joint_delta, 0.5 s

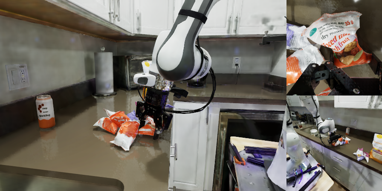R joints -2 2 2 -159 20 173 -87, 431 -23 15, 20 3 -98, -91 38 -18, 65. Camera 237 529 282, 35 -91 -22, -93 -36 0

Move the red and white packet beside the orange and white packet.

R500500500500500500500515
